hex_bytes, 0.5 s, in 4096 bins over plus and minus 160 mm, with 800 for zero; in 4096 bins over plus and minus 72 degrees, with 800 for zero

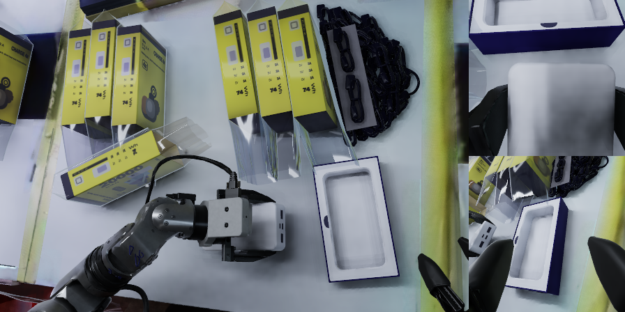R 94 588 2, -49 38 79, 82 51 26, 59. L -132 660 40, 78 63 -3, -1 -4 -100, 69. Camera 717, -26 94 22, 96 27 0

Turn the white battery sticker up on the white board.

80080080080080080043D8617D15218A5BEF7CF376
